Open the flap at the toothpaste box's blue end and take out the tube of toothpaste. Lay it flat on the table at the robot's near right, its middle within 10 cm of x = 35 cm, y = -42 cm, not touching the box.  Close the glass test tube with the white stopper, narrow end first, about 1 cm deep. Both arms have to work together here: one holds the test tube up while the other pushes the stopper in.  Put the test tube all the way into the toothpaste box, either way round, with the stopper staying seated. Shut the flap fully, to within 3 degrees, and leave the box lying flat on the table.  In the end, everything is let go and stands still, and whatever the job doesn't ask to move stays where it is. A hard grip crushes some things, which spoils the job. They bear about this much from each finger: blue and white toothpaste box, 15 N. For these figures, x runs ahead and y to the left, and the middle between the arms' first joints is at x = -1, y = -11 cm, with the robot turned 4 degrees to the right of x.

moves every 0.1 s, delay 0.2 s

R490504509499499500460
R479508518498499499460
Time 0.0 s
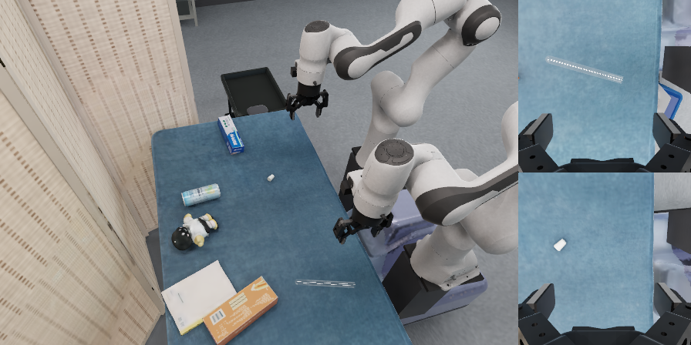C549 R538703490499600496598502519085e654618515 L563704368500600500597500523085e680619393

R461516534497498498460
R451520541496497498460
R448521544495497498469
R450519542495497498478
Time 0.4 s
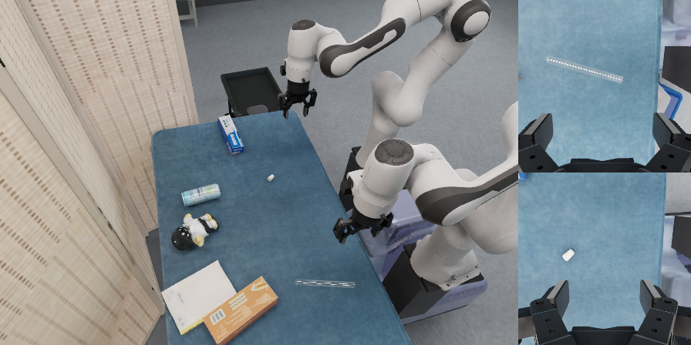C549 R527707500500600493598501521057e643615514 L563704368500600500597500523085e680619393

R450518540495497498488
R450520540496497498500
R450522541496497498500
R450522540495498499500
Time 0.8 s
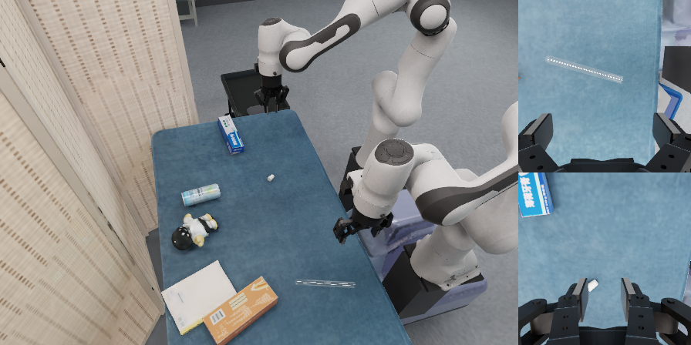C549 R506716518504599486597500526029e616612513 L563704368500600500597500523085e680619393

R451522540495498499500
R452523541495497498500
R451525540495497498500
R450526540495498499500
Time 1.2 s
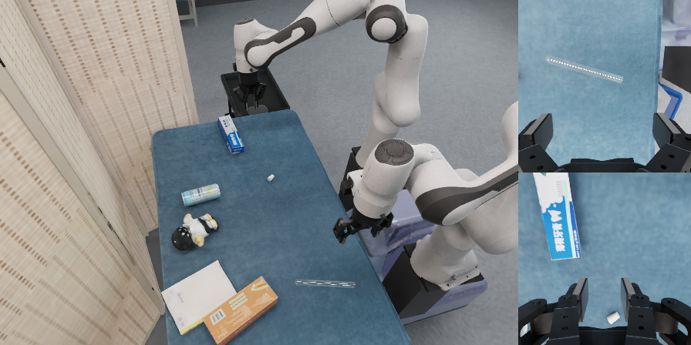C549 R486726536506598481596500529029e588618512 L563704368500600500597500523085e680619393

R456523536496498499500
R462519531497498499500
R468514523497498499500
R473513520497499499500
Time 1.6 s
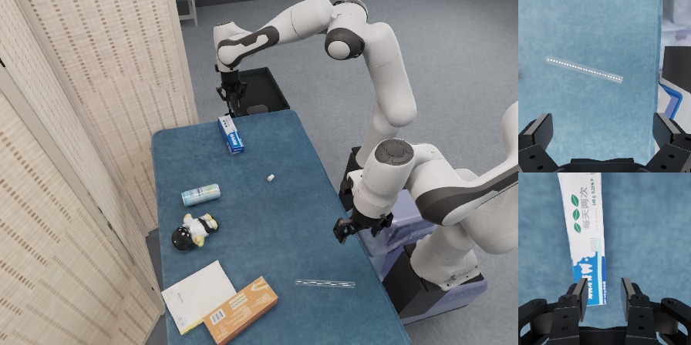C549 R467737552508597476595500532029e564634517 L563704368500600500597500523085e680619393

R481510515
R485507512499499500500
R492502504
R497501501
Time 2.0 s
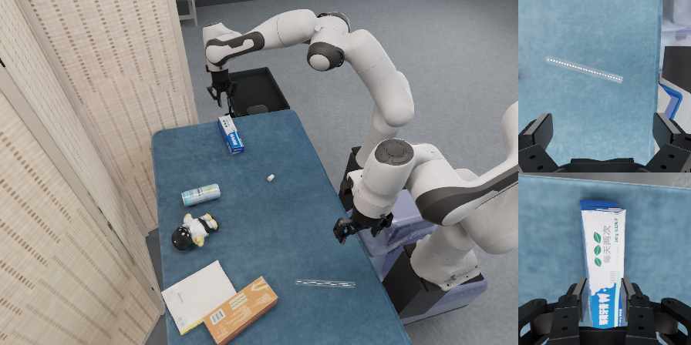C549 R457743560509596474594500533029e555647523 L563704368500600500597500523085e680619393

hold
hold
R495513514501500501500
R490526529503500501500
R487536539504500501500
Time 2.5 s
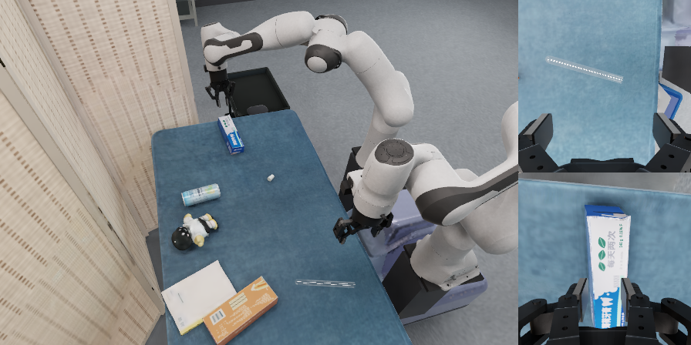C549 R456743561510596473594500534029e553649524 L563704368500600500597500523085e680619393

R487535535504500501500
R489531522504500502500
R493532513503500502500
R498534503503500501500
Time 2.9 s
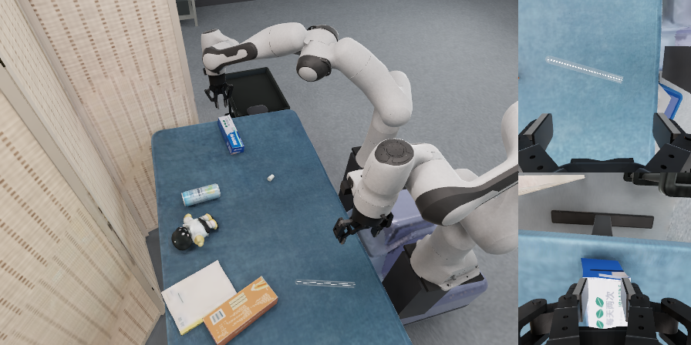C549 R452757575507597479594500533029e548662530 L563704368500600500597500523085e680619393

R500533498
R502519493
R503508491
R503499491
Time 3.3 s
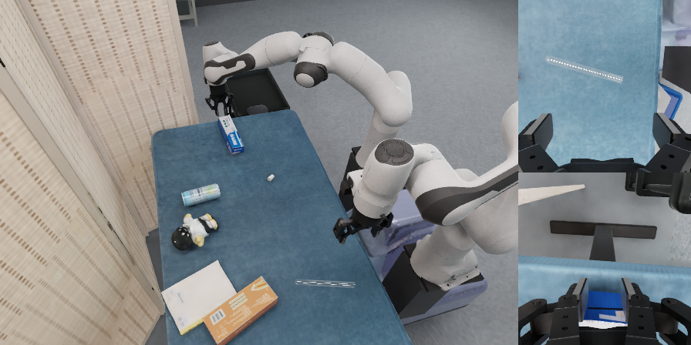C549 R451771576506598482594500533029e546668531 L563704368500600500597500523085e680619393

R504499490
R505501487499500500500
R507502483498501499500
R509501476496501499500
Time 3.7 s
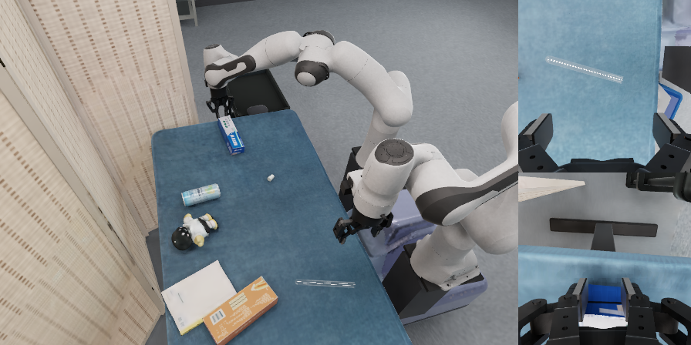C549 R452771572506598482594500534029e547665529 L563704368500600500597500523085e680619393

R511501472496501499500
R514501465495501499500
R515501461495502498500
R516501459495502498500
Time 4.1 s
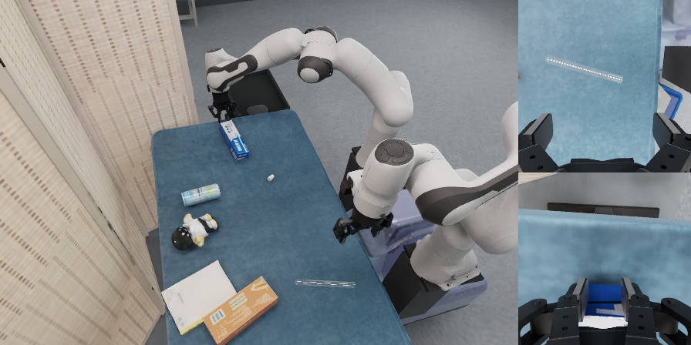C549 R455771564508597477595500533029e548660526 L563704368500600500597500523085e680619393

R515501459495502499500
R516502459494502499500
R516502458494502498500
R515502458494502498500
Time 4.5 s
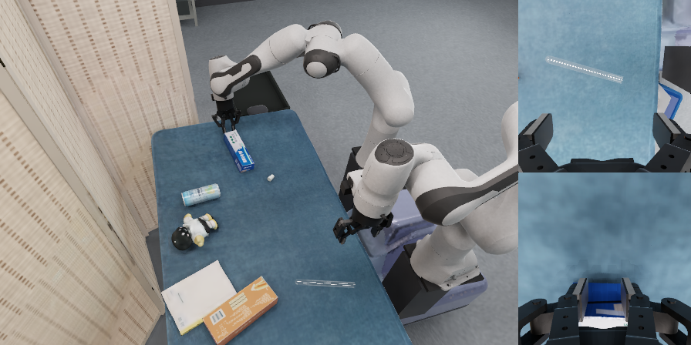C549 R462771545510594468595500530029e551651521 L563704368500600500597500523085e680619393

R514501458494502499500
R514501460494502499500
R513501462495501499500
R511501465495501499500 L492507508504500501495
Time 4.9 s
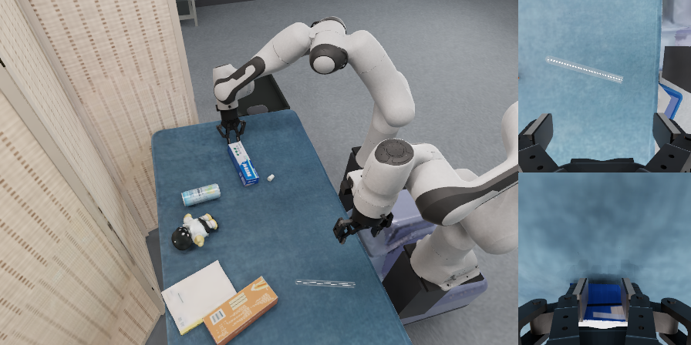C549 R469772527512591459596500528029e554646517 L563704368500600500597500523085e679618393

R510501467496502499500 L485514515508499502495
R508501474497502499500 L472527527513498504500
R507501479497501499500 L464533534516498505500
R505501484 L461536538518498506500
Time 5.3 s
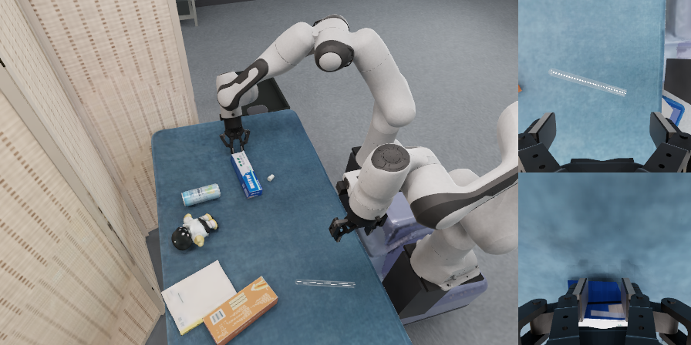C549 R473772512513587453597500526029e556643514 L559707373497600508597501524080e675617391

R504501489 L462534536518498505500
R501498498 L463532535518498505500
R499495505 L462532536518498505500
R499487507498501500500 L461533536516498505500
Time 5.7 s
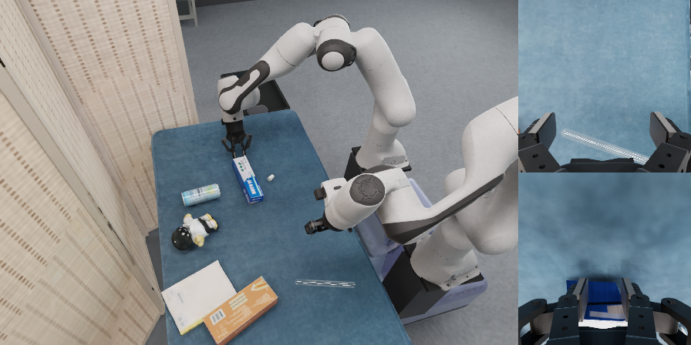C549 R475772507513586451597500526029e557641513 L544722388489594533596501528080e657612384

R500479504496500499500 L461534535513499504500
R501466496493500498500 L461533536510499503500
R502460490491500498500 L460532535508499503500
R509475471490500499500 L461533535506499502500
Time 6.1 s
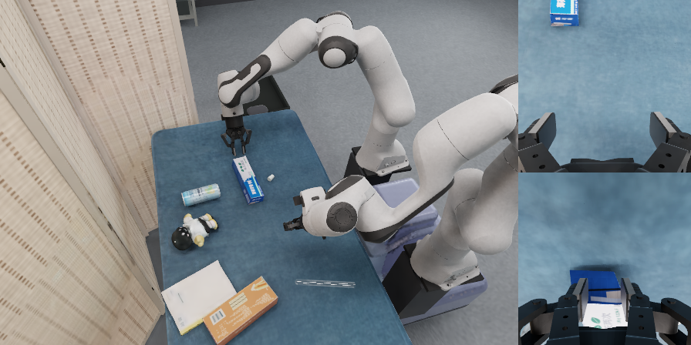C549 R475765508514584447597500525029e559639514 L528736404483584552595500530080e632612384

R514494455491500500500 L462533535504499501500
R518509444492500500500 L462534535502500501500
R515506448493500500500 L462533534502500501500
R512499458493500500500 L465530530
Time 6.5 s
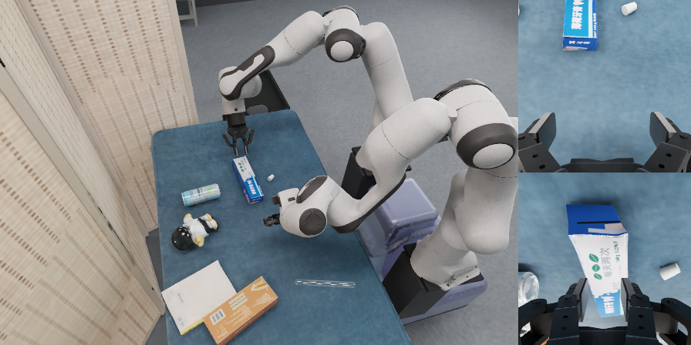C549 R479757494515576436597502526029e563635514 L513750419482579558595500531080e609620390

R511499464494500501500 L468527526502499501500
R510502469495501501500 L475521522
R509502473496501500500 L479518519
R505500481497500500500 L485513513
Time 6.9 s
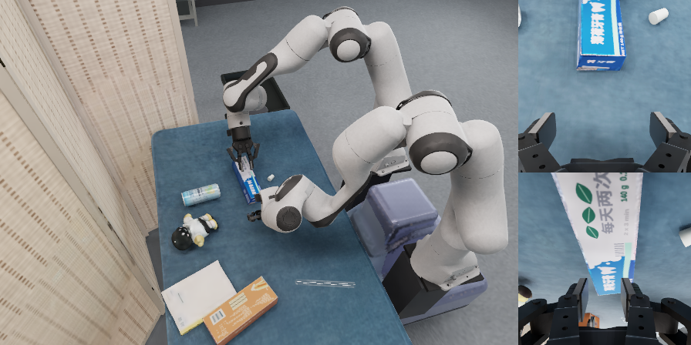C549 R485757475516569429597504526029e564633511 L500762431481578560595499531080e594631395

R503500487497500501500 L488509510501500501500
R502501494 L495505504
R501502499 L498502501
hold
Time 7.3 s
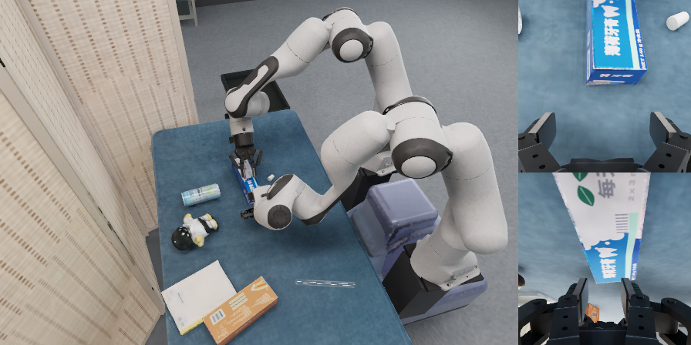C549 R487758468516566426597506525029e565633509 L494767436480577561595500531080e588636397

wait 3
R502508502500495500500 L500503506494497497500
R505517503501490500500 L500506513488495494500
R502516503501493499500 L500508521483495492500
R499509501 L499508519484494493500
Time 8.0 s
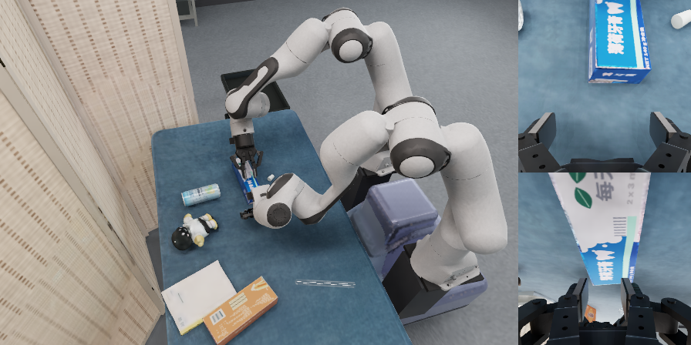C549 R488760468518566427595506530029e564634510 L494768437481580556594499534080e588637399

R499501500 L498509512484494493500
R500502500 L499507512485494494500
R501504500 L498506515485494494500
R500505500 L498507515486495495500
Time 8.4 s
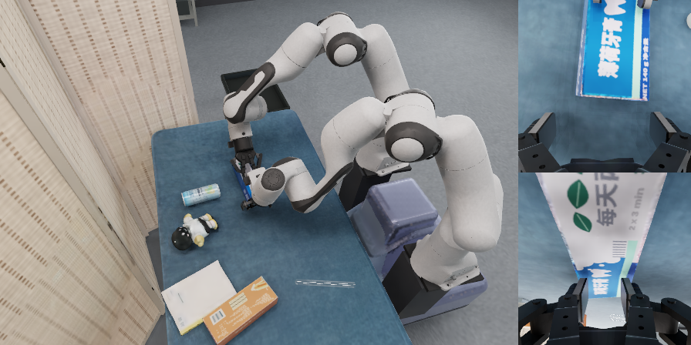C549 R488763468522566428594506533029e561637510 L494771445486592535591498542080e590639412

R500505500 L497510510489497496500
R499506500 L495510508492499497500
R500506500 L497509504496500497500
R500505500 L498506502497500498500
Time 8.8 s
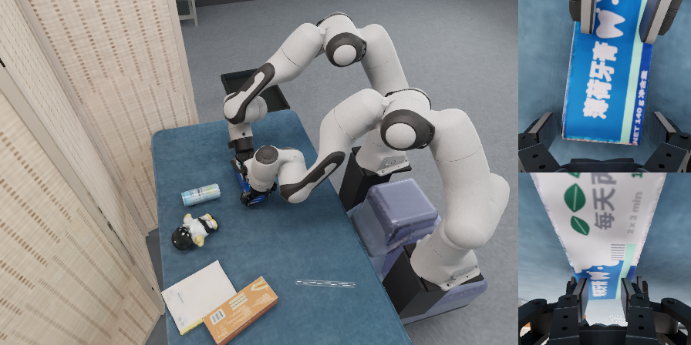C549 R489764468522566428594506533029e561637510 L494774451490598519588500547080e592643422

R500505500 L502503501
R500505501 L505501501
R500505501 L506500502
R500505500 L505500501
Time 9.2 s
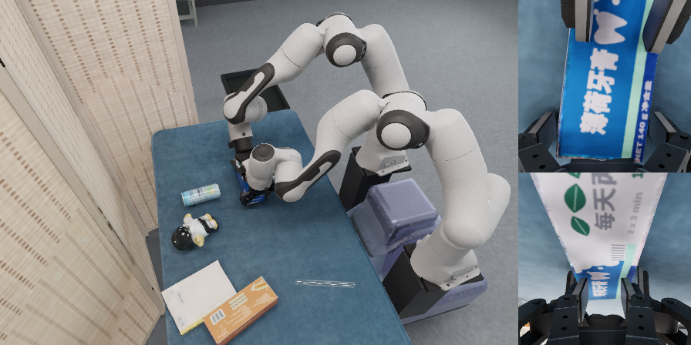C549 R489764468522566428594506533029e560637510 L494777453493599515588499547080e591647425

R500505500 L507500497499502499500
R499505501 L508500493498504499500
R499505500 L510500489496505497500
R499505500 L510500488494506496500
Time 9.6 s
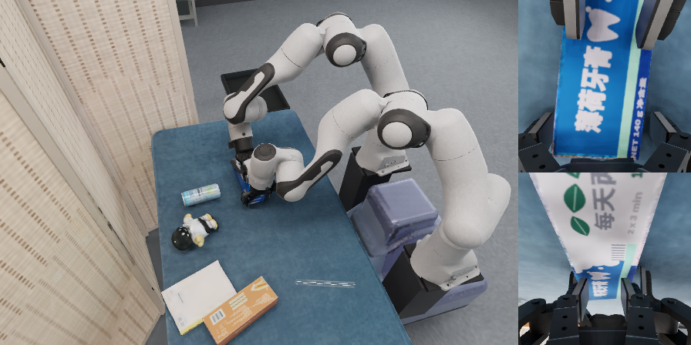C549 R489764468522566428594506533029e560637510 L495777452492599514589500545080e592646425

R499505501 L510501489493506496500
R499505501 L510502490493505497500
R499505500 L511503490493503496500
R499505500 L512503489492502496500
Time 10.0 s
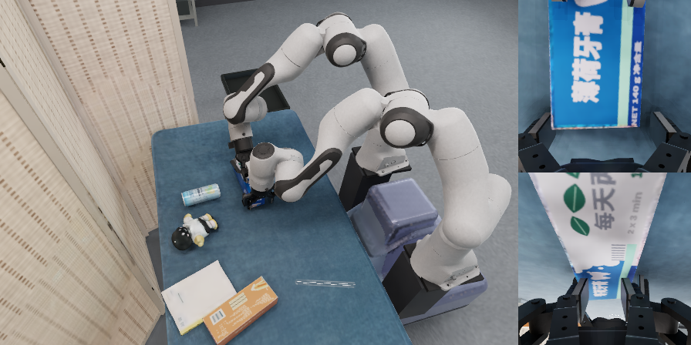C549 R489764468522566428594506533029e560637510 L497776447497600507593500537080e593645425

R499505501 L511502490495501497500
R499506501 L509500493
R499505501 L510498493
R499505501 L510496495
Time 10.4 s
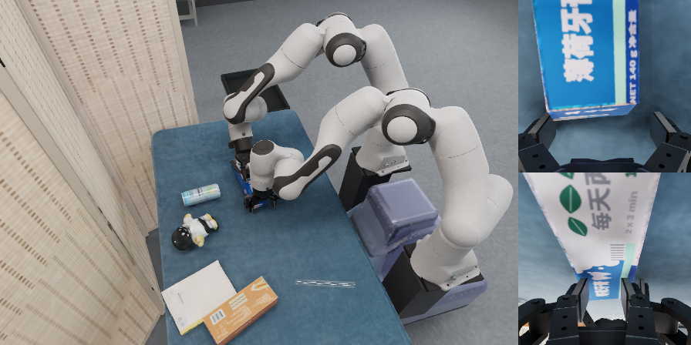C549 R489764468522566428594506533029e560637510 L500776443500600500594500534080e594644426

R499505501 L509496498
R499505501 L509495499
R499505501 L509494500
R499505501 L508493501
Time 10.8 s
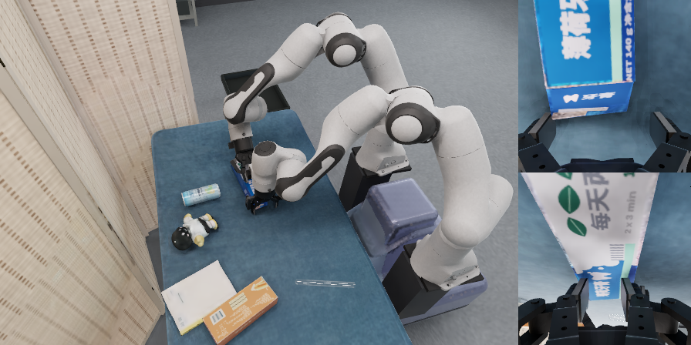C549 R489764468522565428594506533029e560637510 L501775441500600500594500535080e595642425

R499505501 L506496502
R499505501 L506496503
R499505500 L506494504
R499505500 L506494504
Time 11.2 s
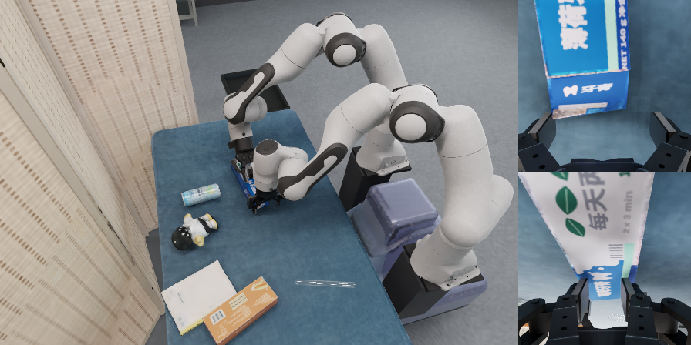C549 R489764468522565428594506533029e560637510 L503773440500600500594500535080e597640424

R499505500 L505496504
R499505500 L504499505
R499505500 L504500505
R499505500 L504500505
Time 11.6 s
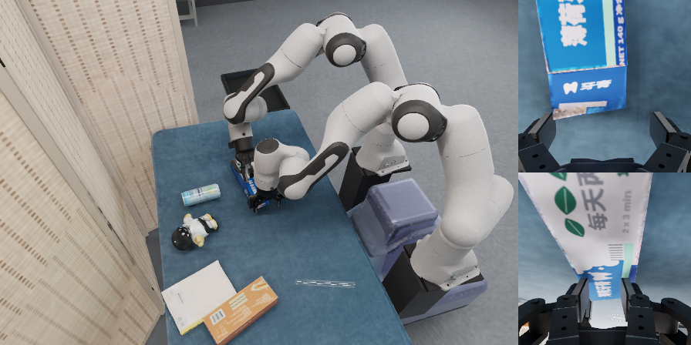C549 R489764468522565428594506533029e560637510 L503771440500600500594500535080e597639423

R499505500 L504499505
R499505500 L504499505
R499505500 L504499505
R499505500 L504499505
R499505500 L504499505
R499505500 L504499505
R499505500 L504499505
R499505500 L504499505
R499505500 L503499505
R499505500 L503501503505499502500
R499505500 L503502502510498504500
R499505500 L502503500514497505500
R499505500 L502503498513497505500
R499505500 L502504497513497505500
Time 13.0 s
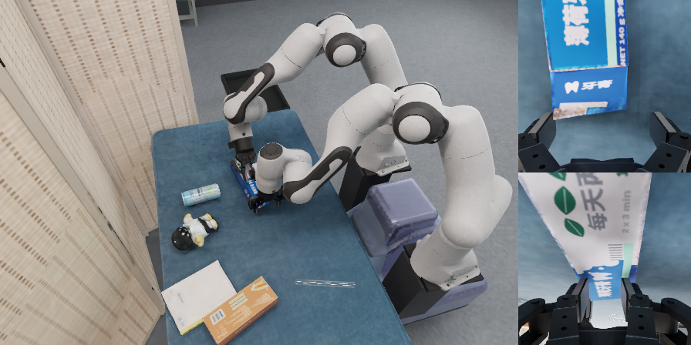C549 R489764468522565428594506533029e560637510 L503772440496600509593501537080e597638420

R499505500 L501504497513497505500
R499505500 L504505496515499506500
R499505500 L507506495517500508500
R499505500 L510507500511500505500
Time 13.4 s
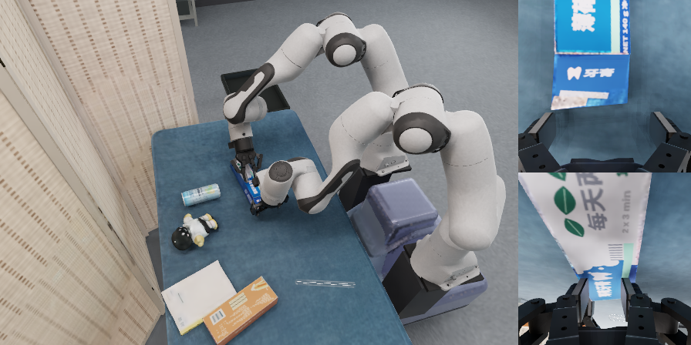C549 R489764468522565428594506533029e560637510 L504773439488595527591499541080e594635412

R499505500 L509505507504500502500
R499505500 L501501516
R499505500 L497501514
R499505500 L495497506502499501500
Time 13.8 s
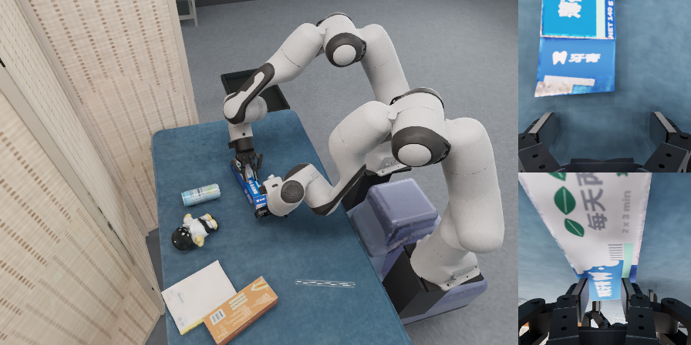C549 R489764468522565428594506533029e560637510 L507775440483590540591499541080e591635404

R499505500 L496493503504500502500
R499505500 L500488500507500503500
R499505500 L501485499508500504500
R499505500 L500482500509500504500
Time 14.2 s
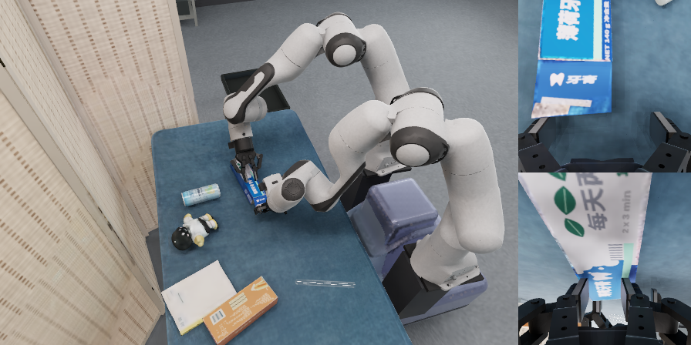C549 R489764468522565428594506533029e560637510 L506773442481588543591500541080e592635404

R499505500 L500482502509500504500
R499505500 L499486505509500504500
R499505500 L498489507508500504500
R499505500 L496492511505500502500
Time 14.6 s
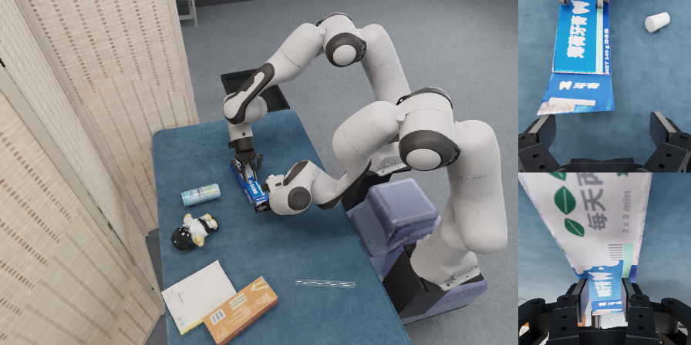C549 R489764468522565428594506533029e560637510 L506766443476581554591500542080e594631399

R499505500 L494493513
R499505500 L494496513
R499505500 L496500510
R498499503501497500500 L501504500
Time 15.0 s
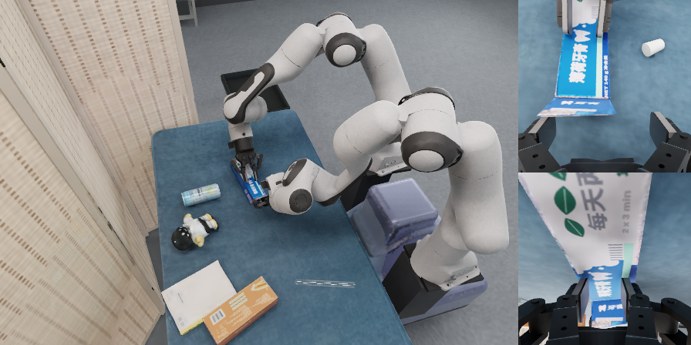C549 R489764468522565428594506533029e560637510 L504763447474576559591500542080e594631398

R498494506501495500500 L504505493
R491490521502494499500 L502503491502500502460
R487487534502495498500 L498500495505500503460
R480493544503497498500 L494500496510500504460
